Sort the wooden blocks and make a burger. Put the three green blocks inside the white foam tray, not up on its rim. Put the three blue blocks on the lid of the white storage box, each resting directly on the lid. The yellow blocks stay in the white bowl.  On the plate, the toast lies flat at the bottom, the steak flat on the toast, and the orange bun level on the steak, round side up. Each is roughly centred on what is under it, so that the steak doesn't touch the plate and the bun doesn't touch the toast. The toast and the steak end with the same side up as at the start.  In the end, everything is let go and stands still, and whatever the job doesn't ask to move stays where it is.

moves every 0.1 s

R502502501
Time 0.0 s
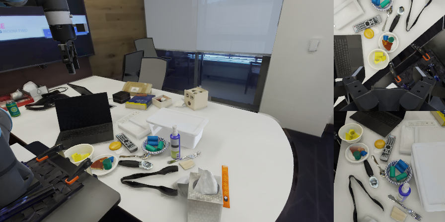C527 R410540422501600500528500404085

R506508504500497500500
R513518508500494500500
R519530512499490500500
R524541515499488500500
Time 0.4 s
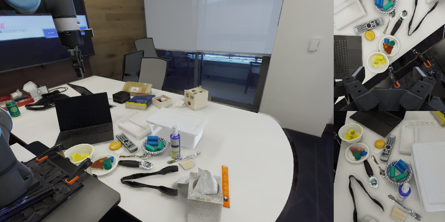C527 R414545425501600500534500406085

R527550517499485501500
R528558517499483501500
R528566515498481501500
R525573513498480500500
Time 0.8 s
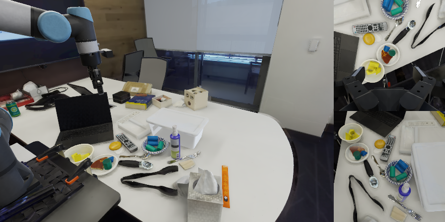C527 R426567432501600499555499417085

R521578509498479501500
R515581506498477501500
R510581501498477501500
R504580497498476501500
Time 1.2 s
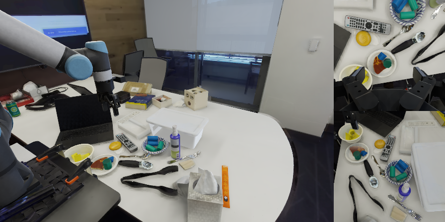C527 R432596434502600498577497436085

R498578493498477501500
R492574489498476501500
R487568486498478501500
R484561483498478501500
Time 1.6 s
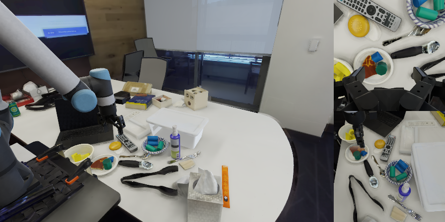C527 R430622431502600497592497461085

R481555482498480501500
R480547481498481501500
R480539482498484502500
R481532483499486502500
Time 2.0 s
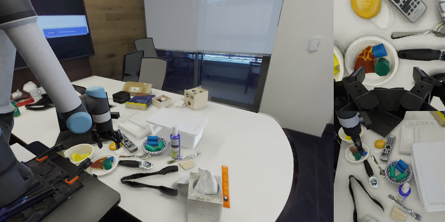C527 R424638425502600495598497483085

R484524486499489501500
R487517489499492501500
R491510493499495501500
R494505495
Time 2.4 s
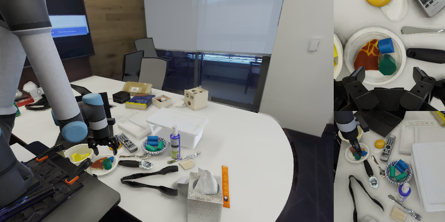C527 R420643422502600495600498492085

R497502497
R498501498
R498501498
R498501498
R498501498
hold
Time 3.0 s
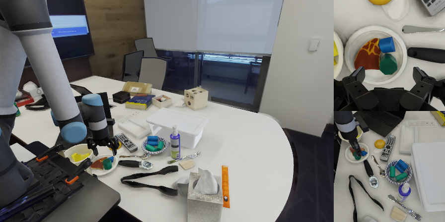C527 R420644422501600495600498493085

hold
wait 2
R499504499500499500464
R499508498501499501464
R499509498501498501464
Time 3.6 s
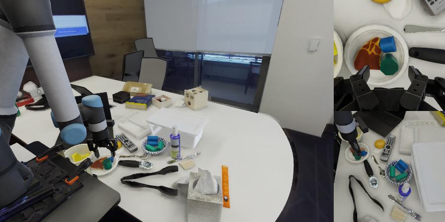C527 R419645421501600495600499494069

R500508499501499501480
R500507500
R500508500
R501507500
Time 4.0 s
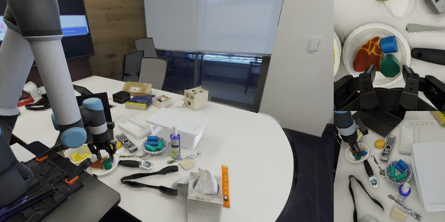C527 R419648421500600496600500495049

R501506500
R502505501
R501504501
R502504501
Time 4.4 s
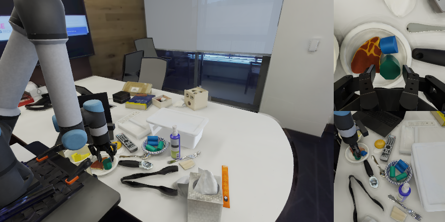C527 R419650421500600496600500495049

R501503500
R501504501
R501503501
R501503501
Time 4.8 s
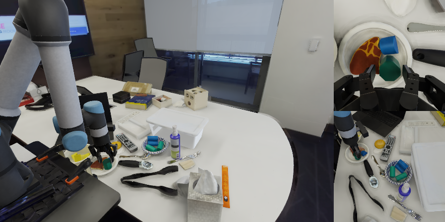C527 R419651421500600496600500495049

R501502501
R501502501
R501502501
R501503501
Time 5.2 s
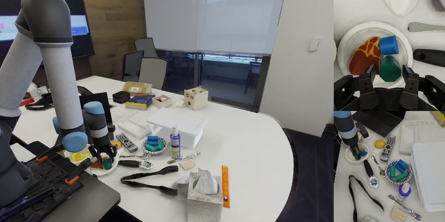C527 R419652421500600496600500495049

R501503501
R501503501
R502502501
R502502501
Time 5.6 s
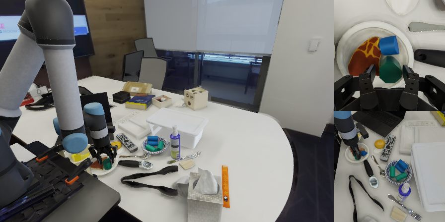C527 R419653420500600496600500495049

R502502501
hold
hold
hold
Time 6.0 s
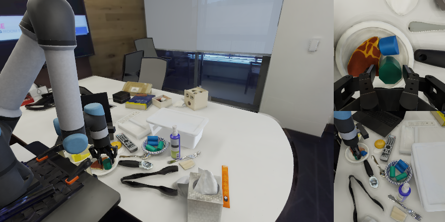C527 R419654420500600496600500495049

hold
R501500501500500499460
R500500501500500499460
R500499500500500500460
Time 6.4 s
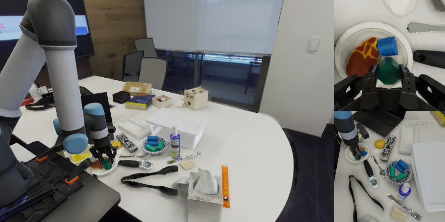C527 R419654421501600496600499495036

R500499500500500500464
R500499500500500500464
R500500500500500500464
hold
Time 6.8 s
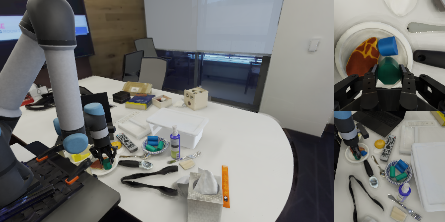C527 R419654421501600496600499495036

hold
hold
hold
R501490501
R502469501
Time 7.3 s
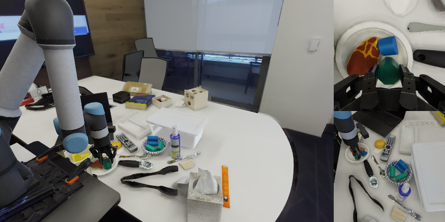C527 R419652421500600496600500495036

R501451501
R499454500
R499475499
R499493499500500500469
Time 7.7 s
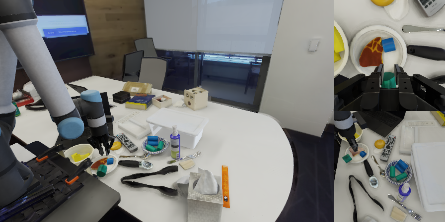C527 R420639421500600496600499495015

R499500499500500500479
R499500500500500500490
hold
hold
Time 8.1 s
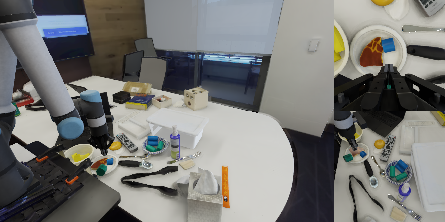C527 R419639421500600496600499495001

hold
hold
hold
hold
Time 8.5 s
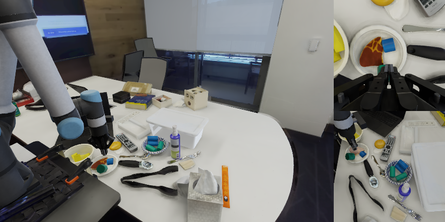C527 R419639421500600496600499495001

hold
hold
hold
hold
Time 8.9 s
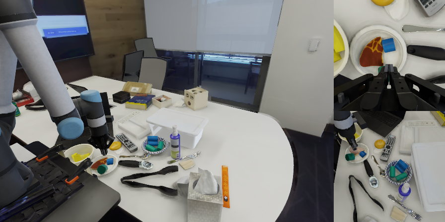C527 R419639421500600496600499495001

hold
R497501497498498497540
R495501494495496495540
R493502493494494494540
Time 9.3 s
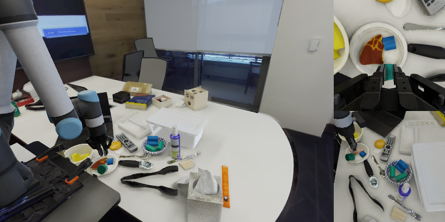C527 R418639420505600493600495498021

R494502494494495495536
R494502494495496495523
R495502495495496495511
R496502495496496496500
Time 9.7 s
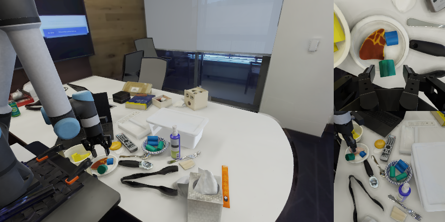C527 R416639418511599487599490503051

R496502496496496497500
R496501495497497497500
R496501496497497497500
R497501496497498497500
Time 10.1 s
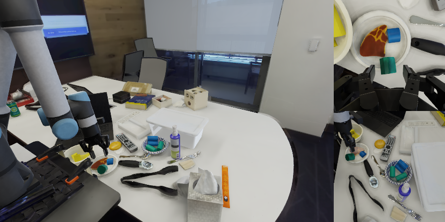C527 R415639416516597483599485508051

R497502497497498498500
R497502497497498498500
R498502498498498499500
R498501498498498498500
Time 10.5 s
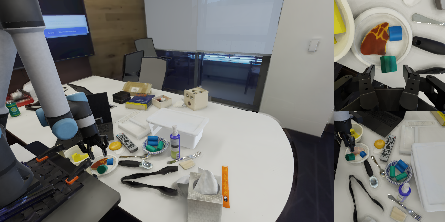C527 R414639416519596481598483511051

R498501497
R498501497498498498500
R498501497
R498501498497498498500
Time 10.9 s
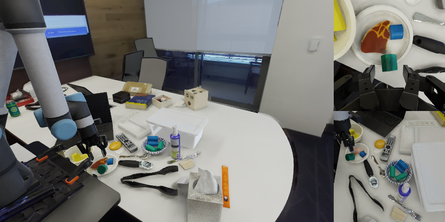C527 R413639415521596479597481513051

R498501498498499498500
R498501498498498498500
R498501497498498499500
R498502498498498499500
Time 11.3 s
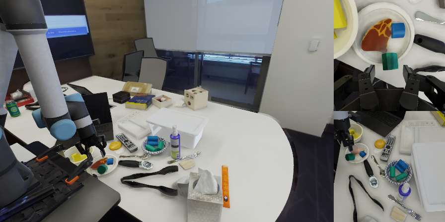C527 R413639414524594478597479516051

R499502498
hold
hold
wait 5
R500501501498500500500
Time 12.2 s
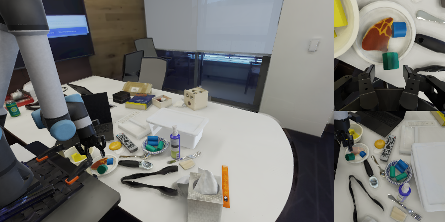C527 R413640414524594477596479517051

R500503502495500500500
R500504505491501501500
R501504507488501501500
R501502509485501501500
